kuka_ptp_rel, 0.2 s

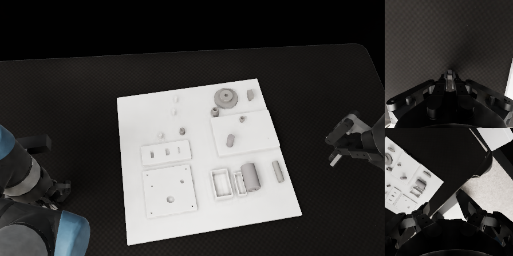R joints -204 -116 117 -90 -90 18, 331 -253 301, -2 0 -100, -67 -74 1, 85. L joints -193 -85 139 -144 -90 -22, 392 297 34, 1 0 -100, 16 -99 0, 9. Camera 153 -8 760, 50 0 -87, -1 -100 0

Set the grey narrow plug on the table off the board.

L: PTP_REL {A1 0.01, A2 0.40, A3 0.04, A4 -0.33, A5 -0.01, A6 0.02}
L: GRIP(0.2)
